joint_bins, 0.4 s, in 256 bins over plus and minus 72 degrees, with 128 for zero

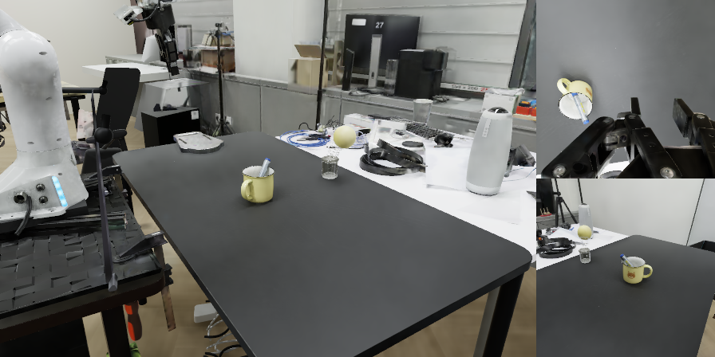R joints 5 -46 9 -161 12 127 10, 345 94 372, 19 9 -98, 8 99 10, 38. Camera 20 -1013 492, 46 81 -37, 87 -49 -1

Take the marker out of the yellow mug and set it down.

126 144 123 132 124 137 116 111
